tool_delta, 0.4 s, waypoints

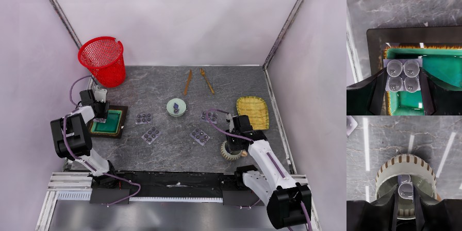R 257 898 326, -6 93 36, 98 0 17, 24. L -444 917 542, -13 80 58, 97 23 -9, 51. Camera 956, -3 87 49, 100 4 0

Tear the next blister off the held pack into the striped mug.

R504500490500500500510 L507497489500500500510
